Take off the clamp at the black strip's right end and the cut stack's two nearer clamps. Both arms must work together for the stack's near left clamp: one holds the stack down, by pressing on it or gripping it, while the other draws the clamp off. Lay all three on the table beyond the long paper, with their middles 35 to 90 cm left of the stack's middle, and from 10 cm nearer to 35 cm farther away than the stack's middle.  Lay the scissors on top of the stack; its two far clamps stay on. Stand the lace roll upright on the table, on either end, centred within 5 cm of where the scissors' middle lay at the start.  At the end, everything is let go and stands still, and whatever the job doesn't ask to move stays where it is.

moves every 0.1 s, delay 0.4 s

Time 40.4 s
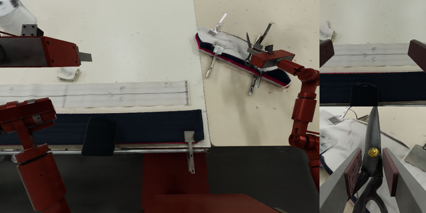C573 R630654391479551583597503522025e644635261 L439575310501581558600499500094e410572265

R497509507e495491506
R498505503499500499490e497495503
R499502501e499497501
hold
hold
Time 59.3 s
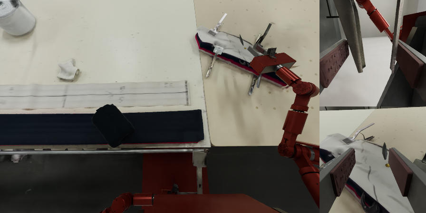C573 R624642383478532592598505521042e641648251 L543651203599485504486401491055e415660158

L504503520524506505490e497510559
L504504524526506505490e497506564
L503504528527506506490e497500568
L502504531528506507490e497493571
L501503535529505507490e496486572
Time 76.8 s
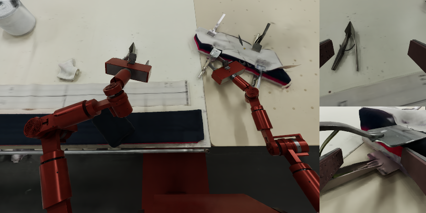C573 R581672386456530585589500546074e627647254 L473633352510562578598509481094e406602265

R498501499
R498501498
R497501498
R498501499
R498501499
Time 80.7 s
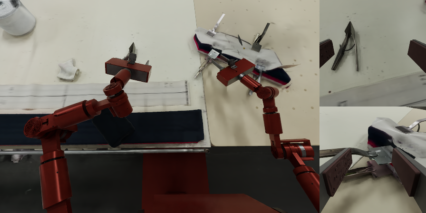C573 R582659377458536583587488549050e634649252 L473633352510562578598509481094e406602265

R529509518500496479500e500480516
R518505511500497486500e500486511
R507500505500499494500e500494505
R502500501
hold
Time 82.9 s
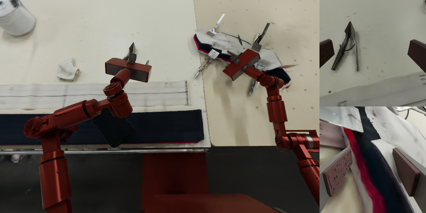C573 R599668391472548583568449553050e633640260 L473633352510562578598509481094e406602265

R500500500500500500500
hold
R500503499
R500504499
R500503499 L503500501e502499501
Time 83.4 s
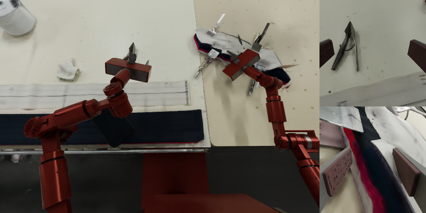C573 R599668391472547583568448552050e632640260 L473633352510562578598509481094e407602265

R500503499 L511501505501500499500e507498503
R500504499 L521503509503500497500e512496505
R500504498 L532504511504501496500e517494507
R500503498 L541505513505502495500e522492509
R500503499 L549506514506503494500e527490509
R500503499 L554508514506505494500e531489509
R500503499 L560509512507507495500e535488508
R500504498 L563510508507508495500e539487507
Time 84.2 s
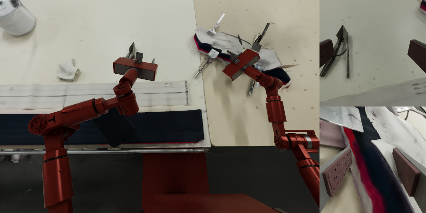C573 R599668391472547584567448552050e632640260 L485635357513557581598504481094e414599268

R500504498 L565511504506510495500e541486505
R500504499 L563513500504511497500e541487503
R500503499 L560516496503512499500e542487501
R500503499 L556518493502513500500e541488498
R500504498 L550520491501513502500e539489496
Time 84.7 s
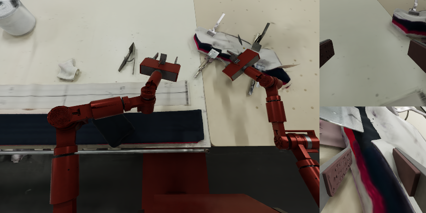C573 R599668391472547584567448552050e632640260 L516641363529545584595496469094e432594272

R500503498 L543521489500513503500e538490494
R500503499 L534521488499512505500e535490493
R500504499 L525520490499509507500e532492492
R500504498 L519518492499507507500e529495492
R500503498 L514515494498506507500e524496492
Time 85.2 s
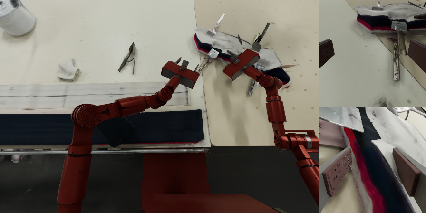C573 R599668391472547584567448552051e632640260 L543651359547544576586496449094e453588271

R500503499 L508512496499505507500e519496493
R500503499 L505508497499503504500e513497495
R500503499 L502505498500501503500e507499497
R500504499 Le503499499
R500504498
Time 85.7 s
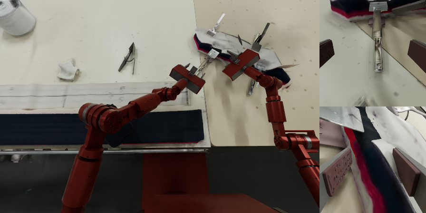C573 R599668391472547583567448552051e632640260 L552660356551552569579504439094e466585268

R500503498
R500503499
R500503499
R500503499
R500504498
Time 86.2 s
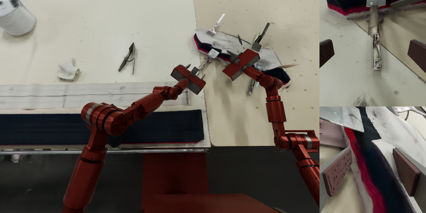C573 R599668391472547583567448552051e632640260 L553661356550553568578507438094e469585267

R500503499
R500503499
R500503499 L503503501e500506501
R500503499 L510510503500502499500e501522501
R500503498 L513521505500502498500e503540499
R500504498 L513529506500502498500e505551495
R500504499 L508533505500500497500e505553491
R500503499 L502530503e504545489
R500503499 L499521501e503528492
R500503499 L499509500e501511496
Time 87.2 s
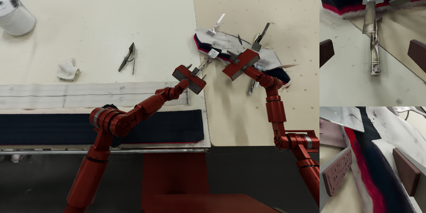C573 R599668391472547583567448552051e632640260 L557668359552552568576507436094e470596266

R500503498 L500502500
R500504498
R500504499
R500503499
R500503499
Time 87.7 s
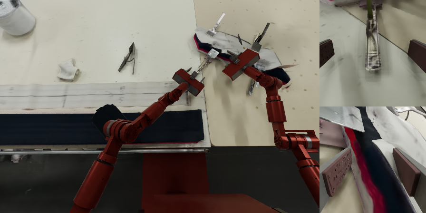C573 R599668391472547583567448552051e632640260 L557676360553550568577505436094e472611263

R500503499
R500503498
R500504498
R500504499 L500500500500499499460
R500503499 L500500500500499499460
R500503499 L500500500500500500460
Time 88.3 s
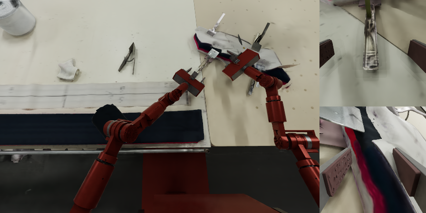C573 R599668391472547583567448552051e632640260 L558676360553551568577505436094e472611263

R500503499 L500500500500500500460
R500503499 L500500500500500500460
R500504498 L500500500500500500469
R501504498 L500500500500500500484
R501503499 L500500500500500500484
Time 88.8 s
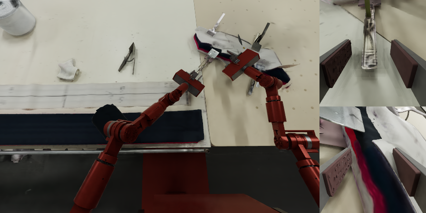C573 R599668391472547583567448552051e632640260 L558676360553550568577505436039e472612263

R500503499 L500500500500500500484
R499503499
R500503499
R501503499
R500504498
R500504498
R500503499
R500503499
R500503499
R500503499 L499500498e498496502
R500503498 L498500494499500501490e495487506
R500504498 L496500488499500503490e494477508
R500504499 L493498484499499504490e492470510
R500503499 L491495482499499503490e491468509
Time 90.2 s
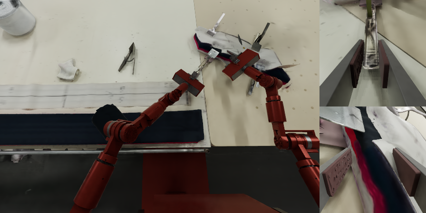C573 R599668391472547583567448552051e632640260 L557676360553550569578504438016e471609264

R501503499 L491494483499500502490e491472507
R504513498 L493496489e494482504
R503505500 L497498495e498492501
R508518500498501498500 L500500499
R502505500
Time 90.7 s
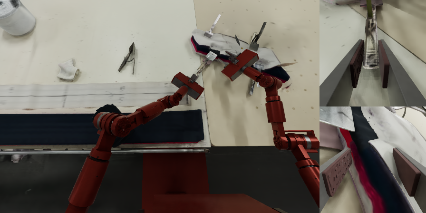C573 R596668390470548583568449554051e631640260 L553674353549554569579505439016e468599267

R501503499
R502503499
R501503499
R501503499
R502503499
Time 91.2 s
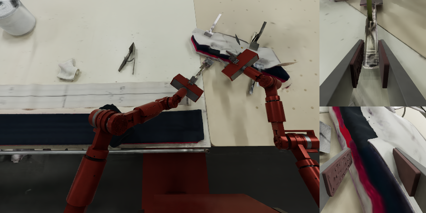C573 R597668391471547583567448553051e631640260 L553674350550554568578506438016e467595268

R501503499
R503503500
R505503500
R504503500
R505503501
R505503501
R505503501
R504503500
R504503500
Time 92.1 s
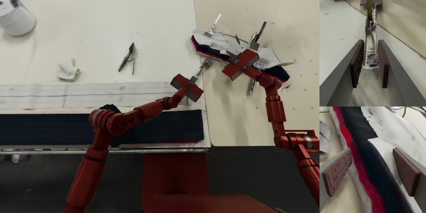C573 R598668391470547583567448553051e632640260 L553674350550554568578505438016e467595268

R505503500
R505503500
R505503501e496500500
R504503501e495500500
R503504500
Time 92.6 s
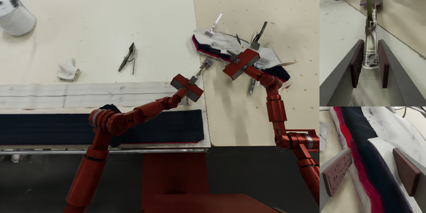C573 R599668392470547583567448553051e632639261 L553674350550554568578505438016e467595268

R503503500
R503503500
R504503500
R504503500
R503503500
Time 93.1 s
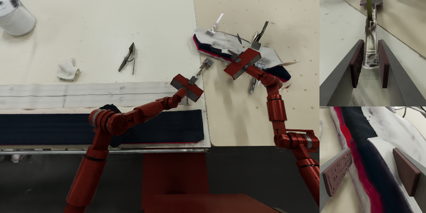C573 R600668392471547583567448553051e631638261 L553674350550554568578505438016e467595268

R503503499
R503503499
R502503499
R502503499
R502503499
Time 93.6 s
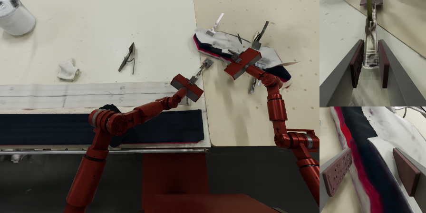C573 R601668393471547583567448553051e632639260 L553674350550554568578505438016e466594268

R502503499
R502503500
R510483490500503505500 L491485497500496499490
R518463481502505510500 L483470494500493499490
R521456477503505511500 L479461496502492499490
R520454478503504512500 L479460498502492498490
R521455478503504512500 L479462497502492498490
R521454478504505512500 L479461496502492499490e487469497
R520454478504505511500 L479461496502492499490e485470497
R520455478503504511500 L479462496501492498490
R512474487502502506500 L488477498501495499490
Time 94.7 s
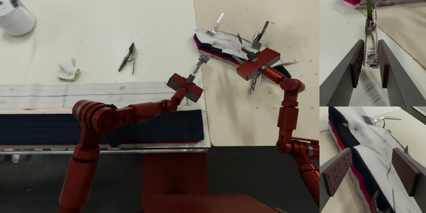C573 R611650382469540586579460546050e638646254 L545661346543553573585505447016e464577267

R504493497 L497491501
hold
hold
hold
hold
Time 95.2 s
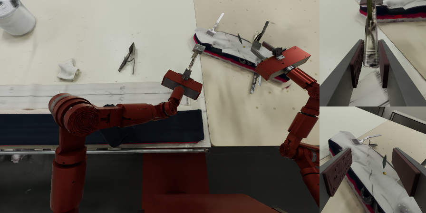C573 R620630373469530590588473539050e643649250 L536645344534551579590505457016e459564266

L487507510500497499490e494507504
L454526531500488498490e483524513
L416551548499479498490e472543519
L392569547499476500490e466554518
L394570532500478502490e468552513
L427550515500486502490e478537506
L470521504500495501490e491515502
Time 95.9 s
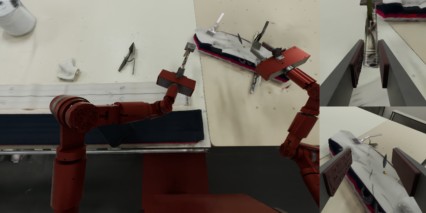C573 R620630373469530590588473539050e643649250 L519655356523550583596502472016e454572268

L495504500
hold
hold
hold
L500501500
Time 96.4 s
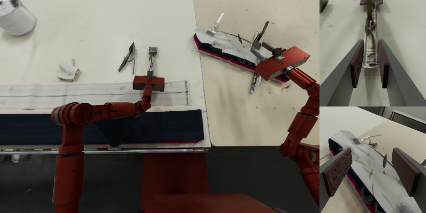C573 R620630373469530590588473539050e643649250 L486676364503551586600505494016e444588273

L500502500
L500502500
L500503500
L499503500
L500503500
L500503500
L500503500
L500503500
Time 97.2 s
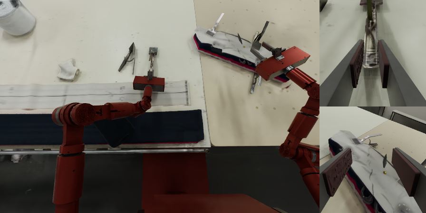C573 R620630373469530590588473539050e643649250 L487677364503551586600504494016e444589273

L500503500
L500500500
L500500500
hold
hold
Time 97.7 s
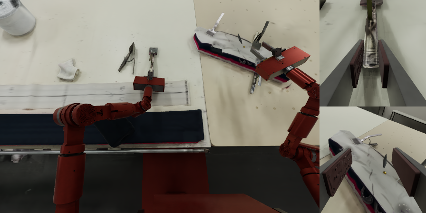C573 R620630373469530590588473539050e643649250 L487677365503550586600504494016e444590273

L500501500500500500540
L500500500500500500540
L500500500500500500540
L500501500500500500534
L500500500500500500517
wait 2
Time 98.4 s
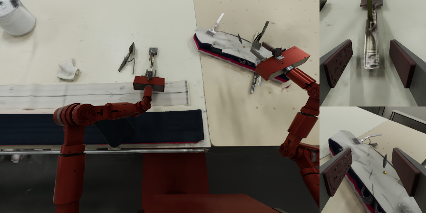C573 R620630373469530590588473539050e643649250 L486677365503550587600504494062e444590273

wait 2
L499484487
L499468474
L500458473504500500500
L501457475506500500500
L503457475507500500500
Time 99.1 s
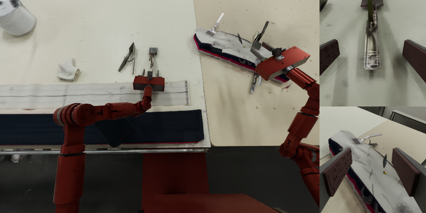C573 R620630373469530590588473539050e643649250 L487676362503551586600504494080e443587273

L503457476508500500500
L504458475507500500500
L504458475507500500500
L503457475508500500500
L503458475507500500500
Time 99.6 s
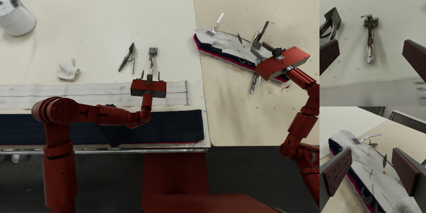C573 R620630373469530590588473539050e643649250 L488654348503542591600506494080e441572271

L502475486504500500500e497492497
L500493497e496502501
hold
hold
hold
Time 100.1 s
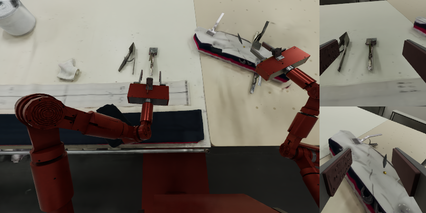C573 R620630373469530590588473539050e643649250 L491634336504531595600505494080e441562268

R504504495499499501500e503501498
R514510483497494502500e511504492
R525514469497488504500e519507485
R530506460500486504500e524508481
R528499460504487503500e523507481
R520495472504491502500e516504486
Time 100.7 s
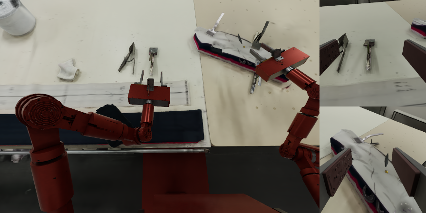C573 R621633370465532588586474543050e645650248 L491634336504531595600506494080e441562268

R509498488501496502500e507501495
R502499497
hold
hold
hold
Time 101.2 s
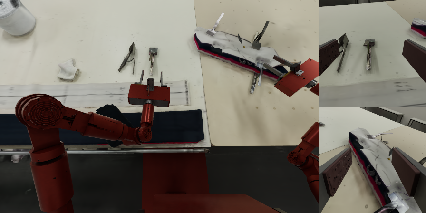C573 R633633355448527581578476558050e654652242 L491634336504531595600506494080e441562268

R515518500497502503500e502504494
R546558497491506510500e506510481
R567590488487510515500e509514471
R555576484489509513500e508512475
R524534490495504506500e504505488
R505505498
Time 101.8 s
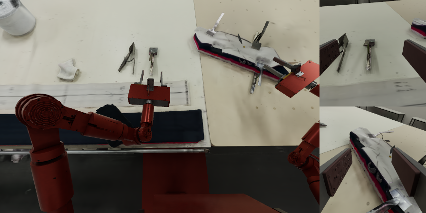C573 R640643355448528581581485557050e655653239 L491634336504531595600506494080e441562268

hold
hold
hold
R500500500500500500460
R501500500500500500460
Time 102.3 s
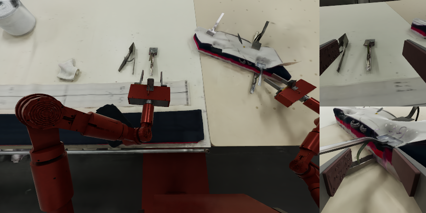C573 R654663351451531582586500551050e657657232 L491634336504531595600506494080e441562268

R500500500500500500465
R500500500500500500484
hold
hold
hold
hold
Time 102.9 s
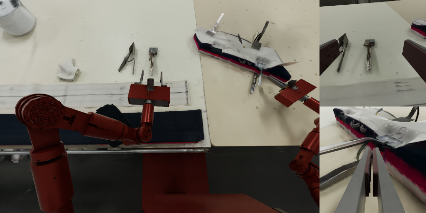C573 R654663351451531582586500551001e657657232 L491634336504531595600506494080e441562268

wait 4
R495505507e497500503
R484517522e491497511
R475526532e487495517
R477522526e489496514
R489509511e495498506
R497502502
hold
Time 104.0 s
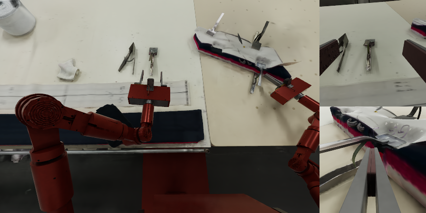C573 R650669358452531582586499551000e655656235 L491634336504531595600506494080e441562268

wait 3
R500502500
R500503500
R500502500
R500502500
R500502500
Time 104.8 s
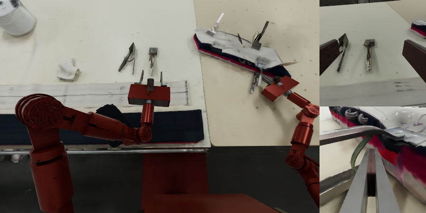C573 R646672361451531582586500551000e653655238 L491634336504531595600506494080e441562268

R500502500
R500503500
R500503500
R500502500
R500502500
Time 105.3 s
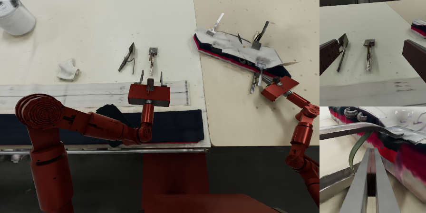C573 R646673361452531582586499551000e653655238 L491634336504531595600506494080e441562268

R500503500
R500503500
R500503500
R500502500
R500502500
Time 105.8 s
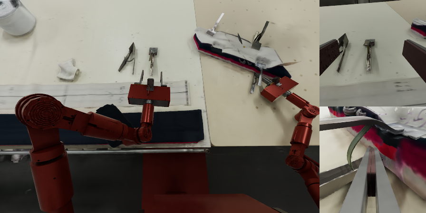C573 R647674361452531582586499551000e653655238 L491634336504531595600506494080e441562268

hold
hold
hold
hold
R500494500
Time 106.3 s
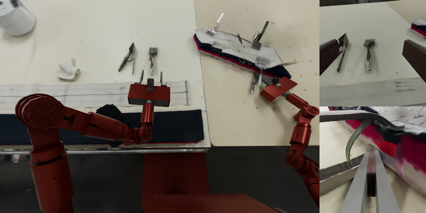C573 R647675361452530582586500551000e653655238 L491634336504531595600506494080e441562268

R501487499
R500490500
R498497501
R498500501
R498500501
R498500501
R497500501
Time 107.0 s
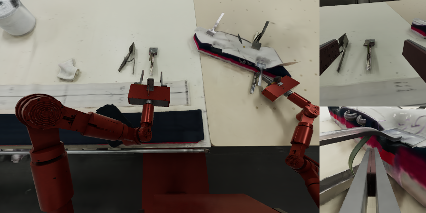C573 R647672361452530582586499551000e653655238 L491634336504531595600506494080e441562268

R497500501
R497499501
R498499501
hold
hold
hold
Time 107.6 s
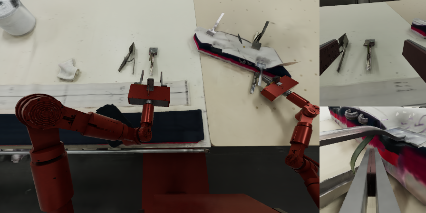C573 R645672362452530582586500551000e652655238 L491634336504531595600506494080e441562268

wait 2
R500501500
R500502500
R500502500
R500502500
R500503500
R499503500
R499502500
R500503500
R500503500
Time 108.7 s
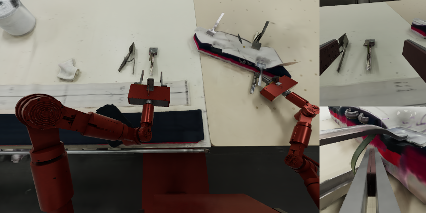C573 R645673362452531582586500551000e652655238 L491634336504531595600506494080e441562268

R500503500
R500503500
R500502500
R500502500
R500502500
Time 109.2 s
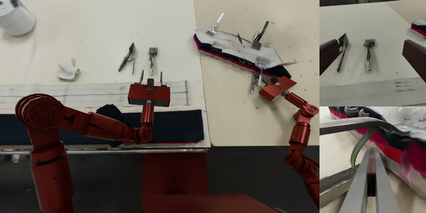C573 R645674362452531582586499551000e652655238 L491634336504531595600506494080e441562268

hold
hold
hold
hold
hold
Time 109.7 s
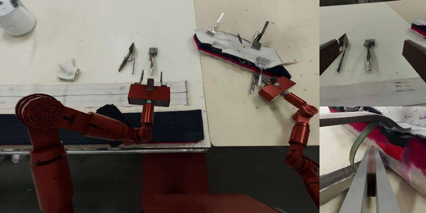C573 R645675362452530582586500551000e652655238 L491634336504531595600506494080e441562268

R500502500
R500503500
R500502500
R500500500
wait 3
R499501499500500500538
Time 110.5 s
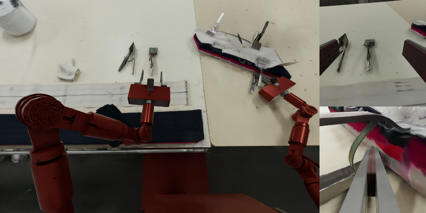C573 R645675362452530582586499551000e652655238 L491634336504531595600506494080e441562268

R498501498500500500538
R497500497500500500526
R497501497499500501512
R497501497
R498501497
R498501498
R498501498
R497501497
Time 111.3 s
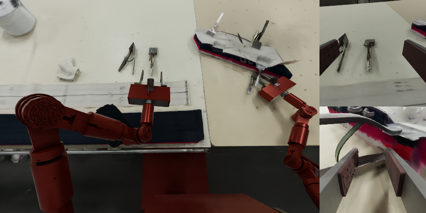C573 R645675362452529583586498550033e651656237 L491634336504531595600506494080e441562268

R497501497
R497502498
R497501498
R498501498
R497501497
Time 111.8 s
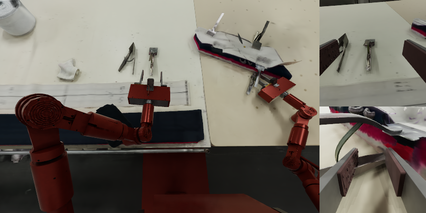C573 R644675361452529583586498550034e651657236 L491634336504531595600506494080e441562268

R497501497
R498502498
hold
hold
hold
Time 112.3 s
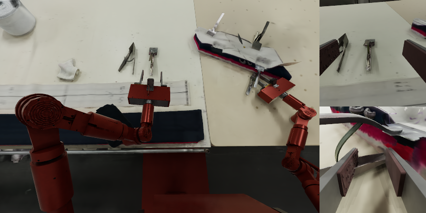C573 R643675360452529583586498550034e650658235 L491634336504531595600506494080e441562268

R498501498500500500522
R497501497500500500522
R496501497500500500515
R496501497
R497501497
R497501497
